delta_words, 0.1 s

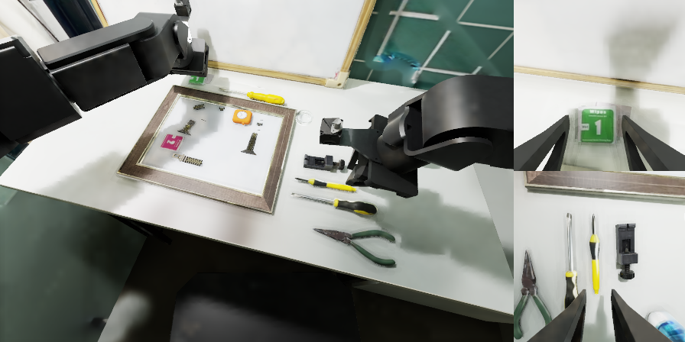R 160 331 181, -20 96 17, 24 -12 96, 26. L -153 365 493, 6 83 56, 99 0 -12, 52. Base. Camera 393, 0 87 49, 100 0 0

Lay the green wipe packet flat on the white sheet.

R left 1 up 11 tipleft 1 open 1 L down 2 tipaway 0 open 1
